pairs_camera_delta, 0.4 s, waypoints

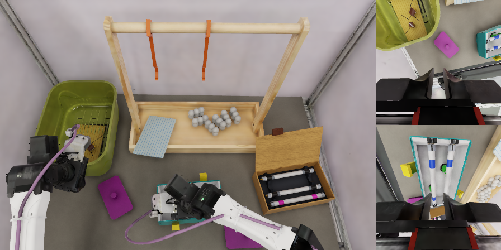R 13 267 898, -26 31 91, -8 -95 30, 34. L -337 175 820, 10 11 99, 97 23 -12, 26. Camera 1050, 1 -50 -86

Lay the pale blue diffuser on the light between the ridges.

R: position x=-6 y=+0 z=+2 rotation rx=+1.1 ry=-0.5 rz=-0.1 grip=+1 | L: position x=+0 y=+0 z=+0 rotation rx=+0.1 ry=+0.0 rz=-0.1
